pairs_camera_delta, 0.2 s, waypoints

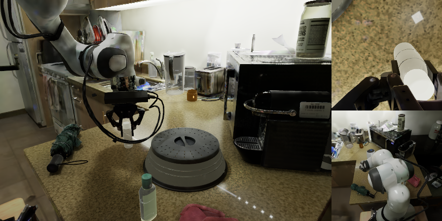R -141 83 815, 2 94 34, -98 7 -16, 34. Camera 409, -2 -94 -34

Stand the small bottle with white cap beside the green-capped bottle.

position x=-1 y=+3 z=-4 rotation rx=+0.0 ry=+0.0 rz=-0.1 grip=-34
